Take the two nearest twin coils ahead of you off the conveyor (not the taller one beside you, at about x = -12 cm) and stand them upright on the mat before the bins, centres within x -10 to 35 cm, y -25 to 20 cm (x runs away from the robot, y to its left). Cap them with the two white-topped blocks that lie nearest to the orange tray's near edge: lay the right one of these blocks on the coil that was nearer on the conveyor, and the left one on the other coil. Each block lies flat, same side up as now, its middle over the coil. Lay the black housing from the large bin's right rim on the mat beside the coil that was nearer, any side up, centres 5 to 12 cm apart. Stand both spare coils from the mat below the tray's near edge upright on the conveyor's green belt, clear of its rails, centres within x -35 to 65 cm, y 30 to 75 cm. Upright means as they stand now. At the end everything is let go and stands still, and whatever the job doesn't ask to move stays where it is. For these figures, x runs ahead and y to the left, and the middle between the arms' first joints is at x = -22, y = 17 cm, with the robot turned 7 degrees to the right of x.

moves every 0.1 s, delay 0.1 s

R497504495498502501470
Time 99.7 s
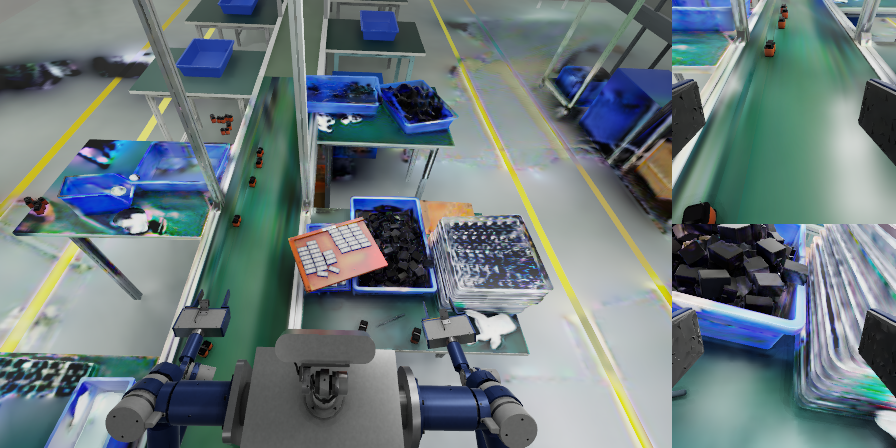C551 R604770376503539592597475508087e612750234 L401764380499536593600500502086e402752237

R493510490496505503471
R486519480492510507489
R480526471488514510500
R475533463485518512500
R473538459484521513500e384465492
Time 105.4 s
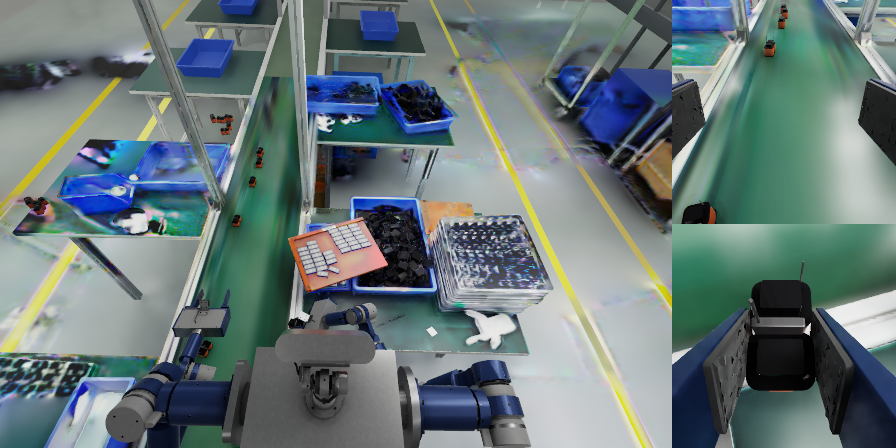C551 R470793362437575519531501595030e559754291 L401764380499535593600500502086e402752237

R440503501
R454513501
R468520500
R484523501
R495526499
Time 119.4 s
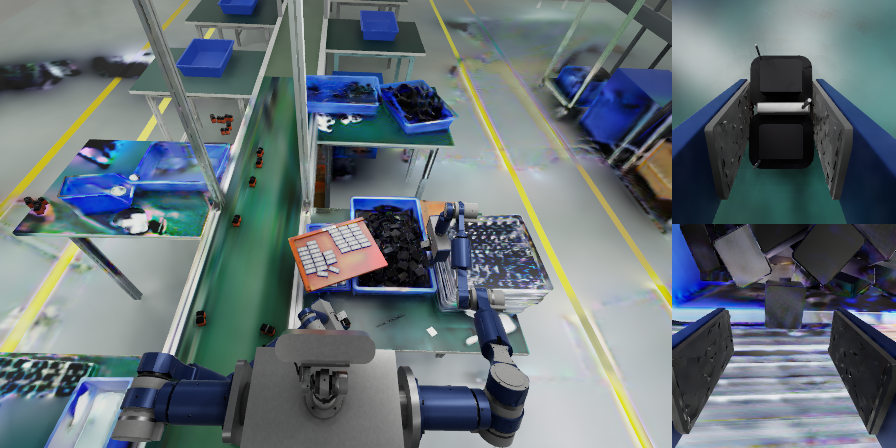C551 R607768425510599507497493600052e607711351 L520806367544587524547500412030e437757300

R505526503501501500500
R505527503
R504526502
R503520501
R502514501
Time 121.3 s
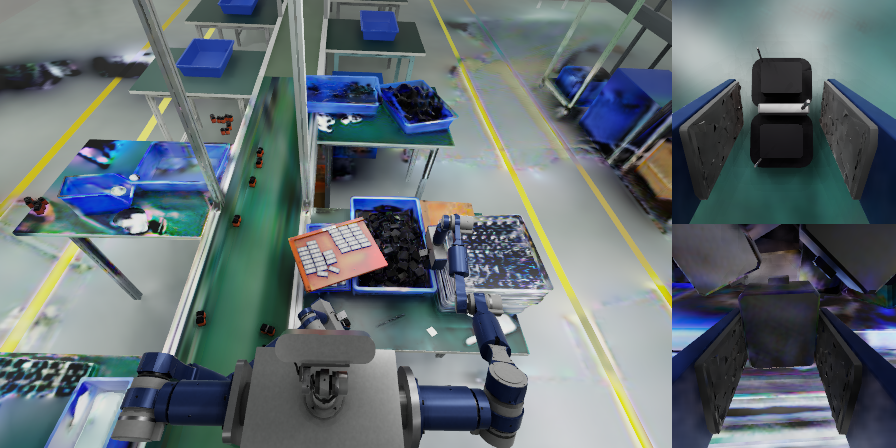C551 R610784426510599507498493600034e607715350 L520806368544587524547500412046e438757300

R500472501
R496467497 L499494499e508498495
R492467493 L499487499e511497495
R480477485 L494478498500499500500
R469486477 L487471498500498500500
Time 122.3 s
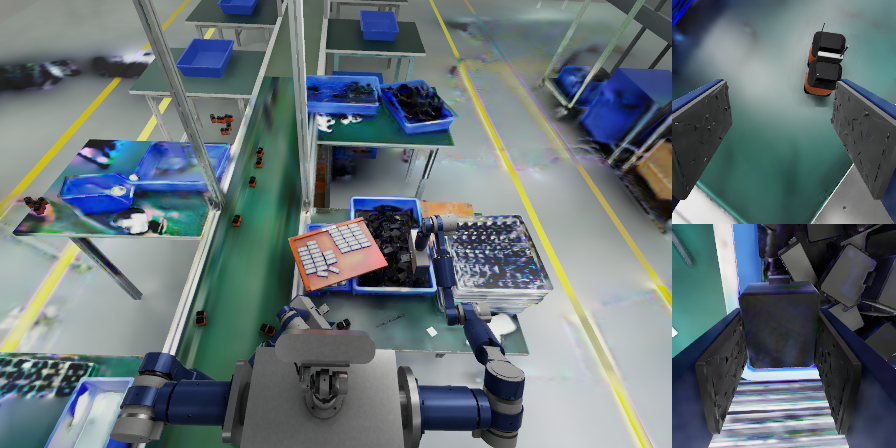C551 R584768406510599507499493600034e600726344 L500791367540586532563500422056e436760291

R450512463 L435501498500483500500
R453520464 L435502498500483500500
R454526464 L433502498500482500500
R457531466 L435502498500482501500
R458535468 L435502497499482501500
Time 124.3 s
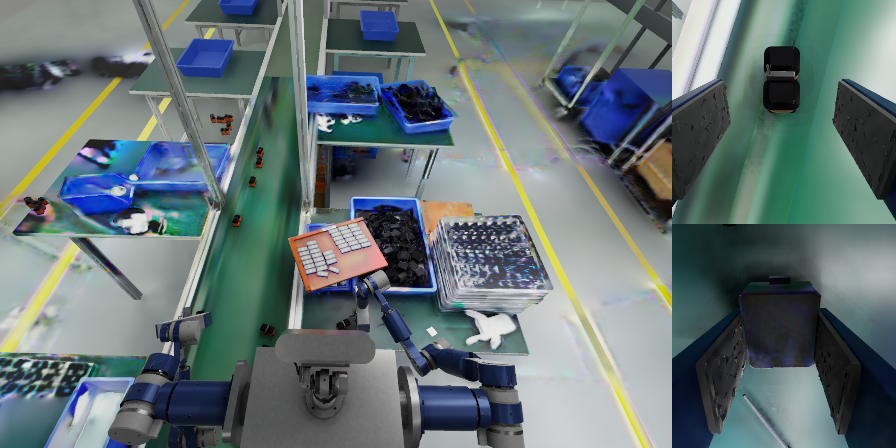C551 R539808373510599507498493600033e579750318 L379794366488588547597500525057e406763271

hold
R500500500500500500522 L499505503
R501500500500500500522 L499509506
R500500500500500500509 L498518510501501500500
L496525514
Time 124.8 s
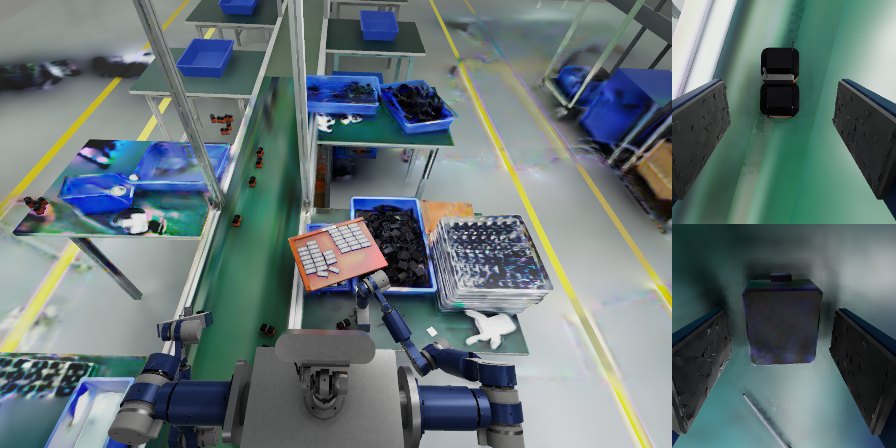C551 R539808373510599507498493600054e579750318 L379797368488587547597500524057e406763272

R500494500 L496524513
R500488500 L496521512
R498475501 L497513508
R497464501500501500500 L499506504
R491453505500503503500 L500503502501501500460
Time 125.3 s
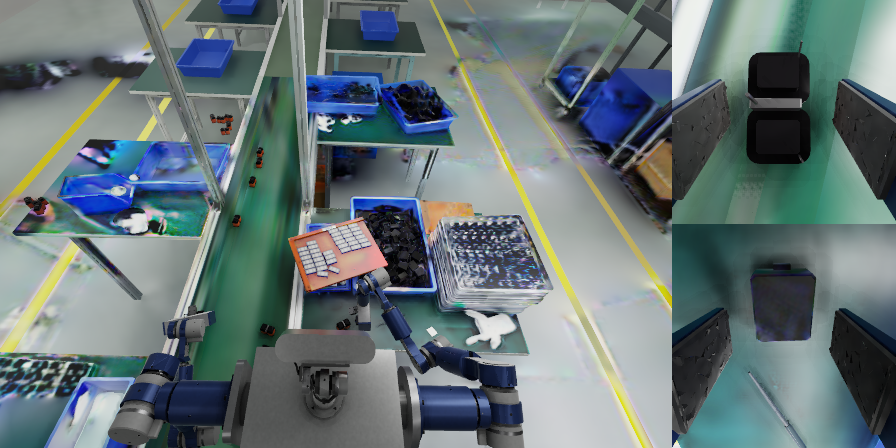C551 R539801373511599507498494600054e577748321 L377807373488587548597500524057e406763272

R486447508500505504500 L500501501500500500460
R479445512500508506480 L500500500500500500483
R474446515500510508480 L500500500500500500488
R472451523500511508493 L500500500500500500488
R471456529499512508500 L500500500500500500488
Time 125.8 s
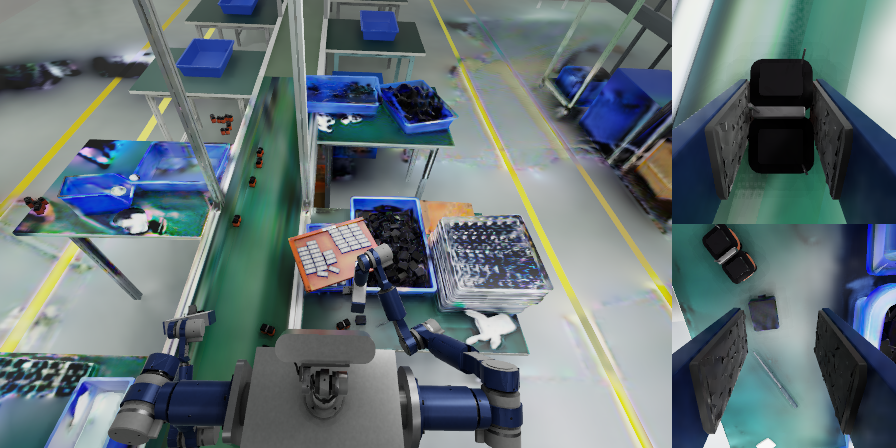C551 R529774379501600506513494599036e567736331 L377807374488587548597500524030e405763272

R472465539499512509500
R473473546500511509500
R476479545501509507500
R479484541500508506500
R486490529500506504500
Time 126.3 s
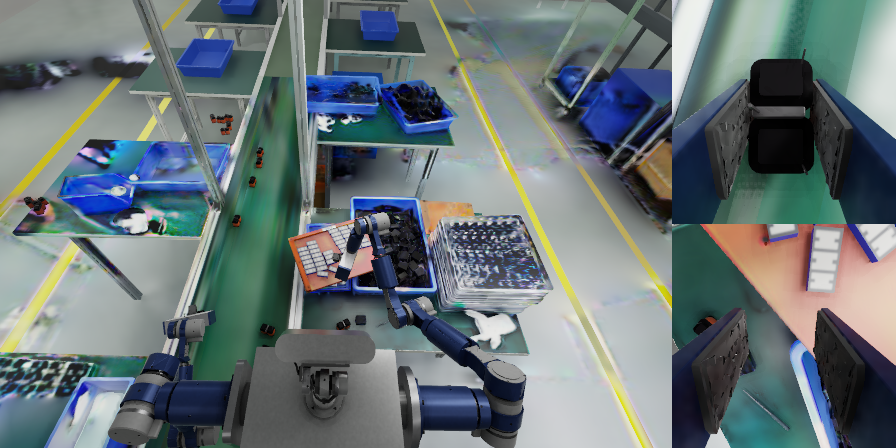C551 R516759401487599506534499594035e558715341 L377807374488587548597500524030e405763272

R492495517500504503500
R496496509
R499498503
hold
hold
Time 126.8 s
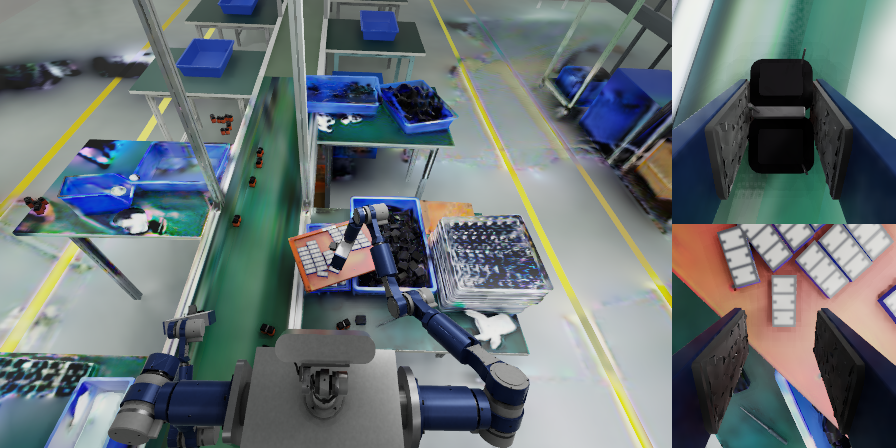C551 R512757407484598507538500592035e556707344 L377807374488587548597500524030e405763272

R499506500 L500494500
R499513501500499500500 L500487500
R498522501 L504479500
R497528502500498500500 L508473500500502500490
R497524502 L521474499500505500490
R497519501 L533476499501507500490
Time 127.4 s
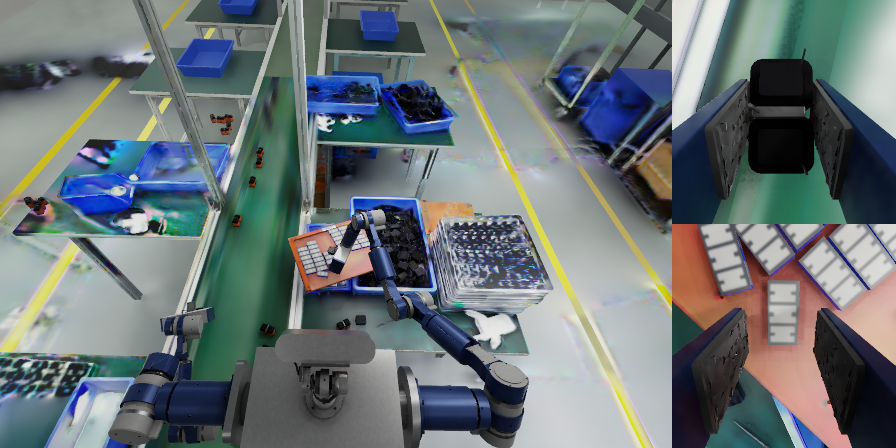C551 R511766408483598507537500593035e557709343 L380798374489587548598500522030e406763275

R498512500 L547487498500509500490
R499507500 L556496497500511500490
R500503501500500500474 L561498496500512500490
R500501500500500500474 L560500496500512500490
R500500500500500500490 L562500496500512500490
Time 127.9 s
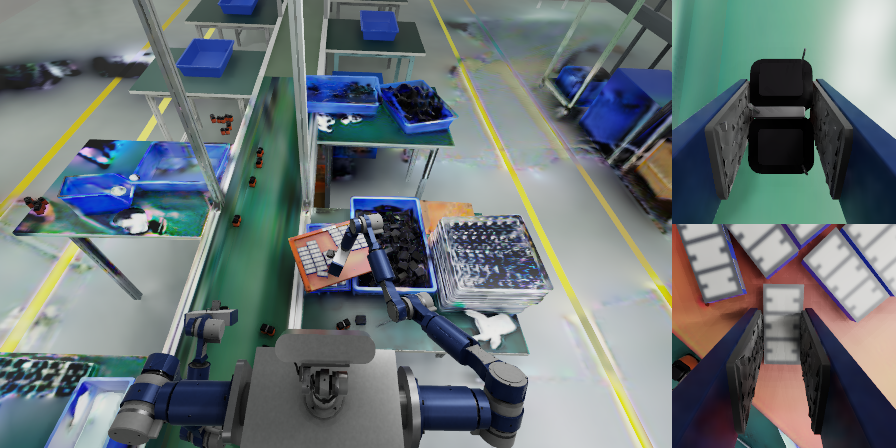C551 R510770409483598506537500593018e557711343 L407792372499587550600500503030e414764274

R500500500500500500493 L561500496500512500490
R500500500500500500493 L560500496500512500490
R500500500500500500493 L560500496500512500490
L561499497500512500490
L561499497500512500490
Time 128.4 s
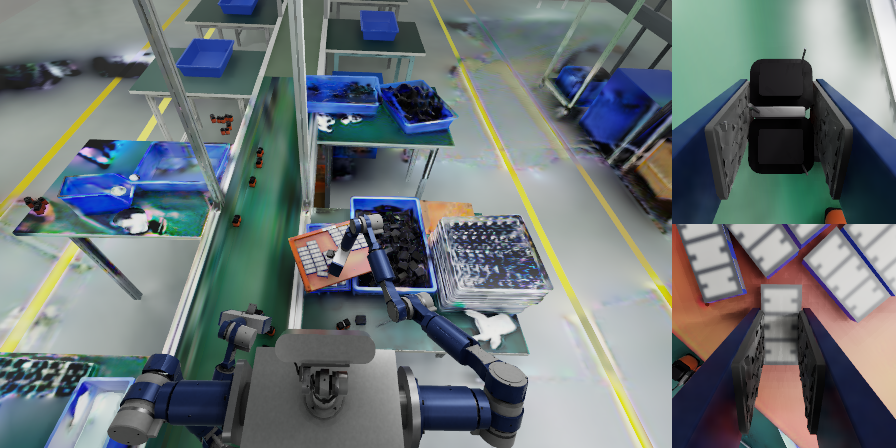C551 R510770409483598506537500593016e557711343 L440793370510587549598500479030e425763272

L560499496500512500490
L561499496500512500490
L561499497500512500490
L561499497500512500490
L556502498500511499490
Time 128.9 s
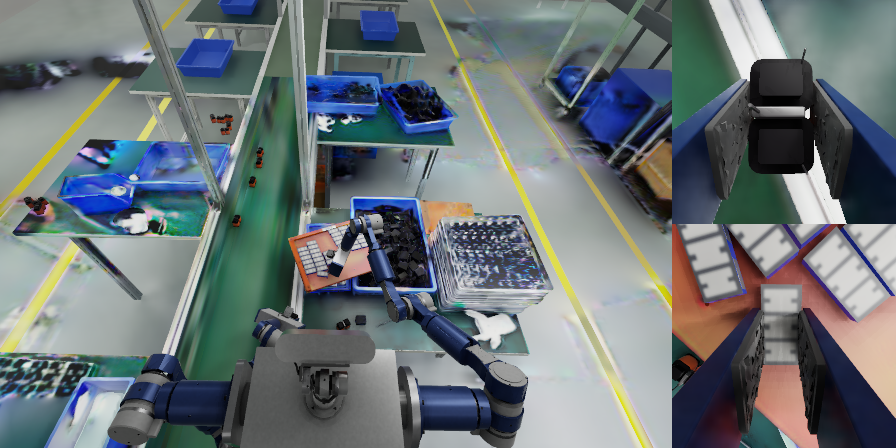C551 R510770409483598506537500593016e557711343 L474793367521587544590500457029e434761275

L550507498500510499490
L537516498501508500490
L524523499501505500490
L512525499e503498492
L503523500e503499490
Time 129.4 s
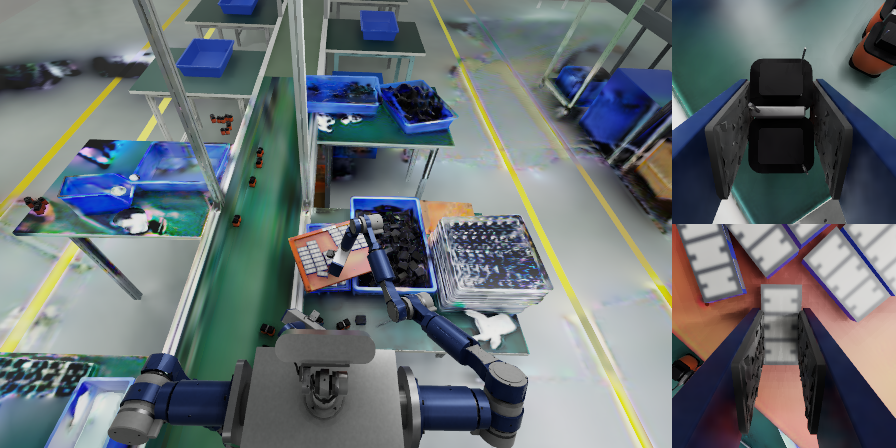C551 R510770409483598506537500593016e557711343 L494800366528586542583500444029e438760277

L501515500
L500508500
L500503500
hold
hold
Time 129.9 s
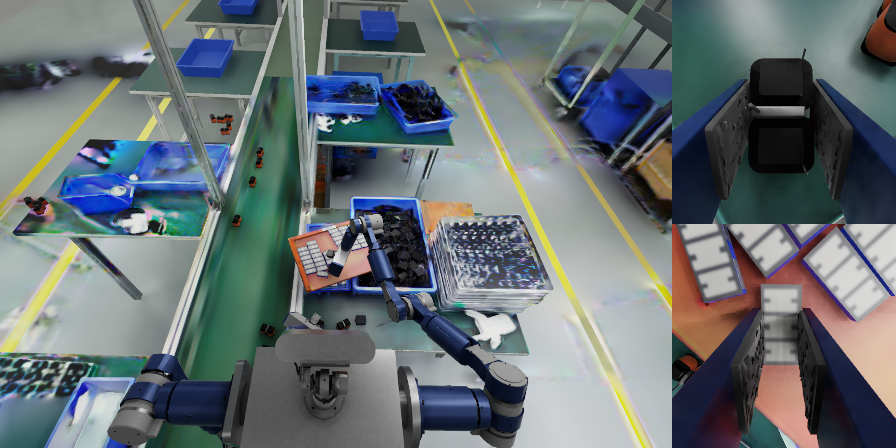C551 R510770409483598506537500593016e557711343 L495806366528586542583500444029e438760275

hold
R501495500500500500484 L500500500500500500522
R502491499 L500500500500500500522
R505490492500497499490 L500500500500500500509
R507489488500494500490
R510496478500487500490 L500494499
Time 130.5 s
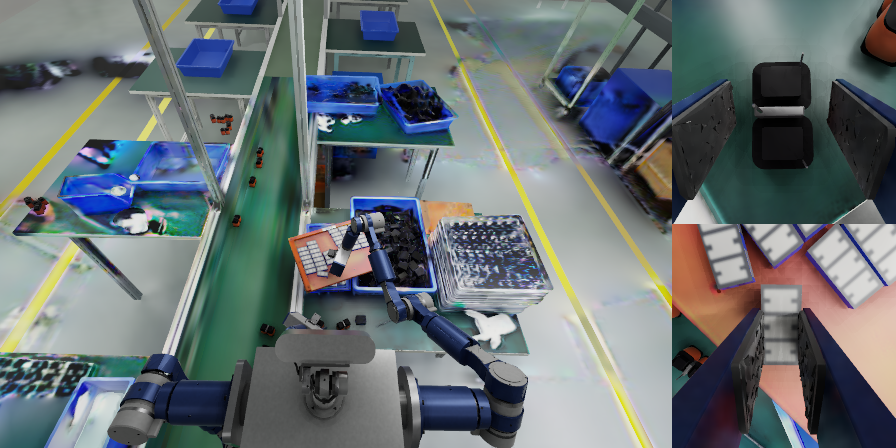C551 R512767407484599506534500594016e558713342 L495806366528586542583500444050e439760275

R514504469500482500490 L499488499
R517518461499476500490 L499475499499502501500
R518528457499472500490 L498465498499504502500e518493508
R520535456499471500490 L500453503498510503500e525489524
R521538459500471500490 L500446505497516506500
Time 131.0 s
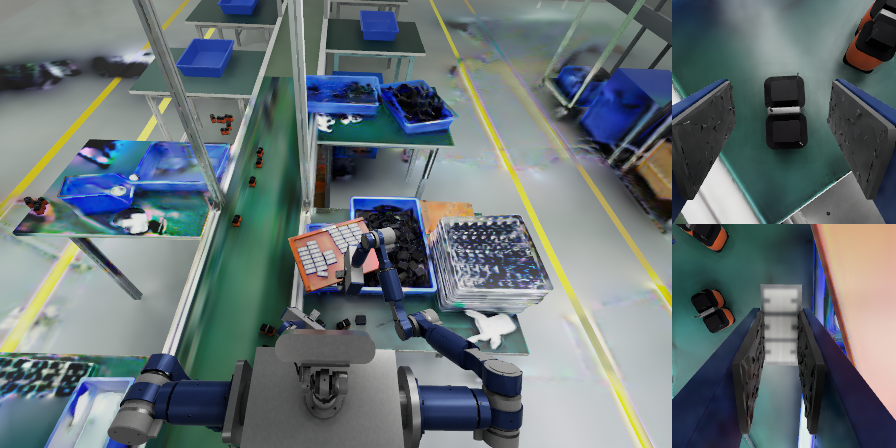C551 R520774388483598498492500600016e566730336 L493794365527588539580502440050e443757279

R520535467500475500490 L502442512496523509488
R517530473500479499490 L503443515495527511488
R509516486500489499490e511510492 L502467509497515506495e512479543
R505509492499495500490 L504472518497517506500
R502504496e504503498 L501484514497514505500e502481535
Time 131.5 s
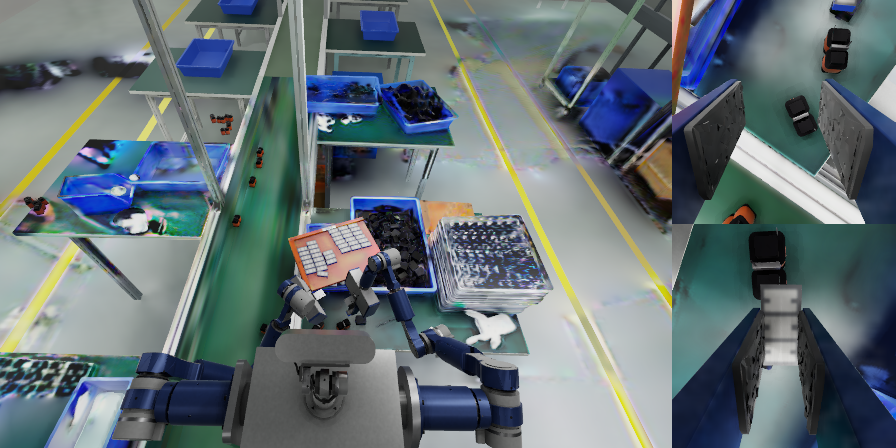C551 R527788374485599492457501590016e576742328 L495770370525594522551506414039e455746306

Re502501499 L501492507e494496516
R502505496500496500490 L502485514498513506500
R502505496500496500490 L505477536495526511500
R501502499 L508476552495530511500
L507483549496526510500
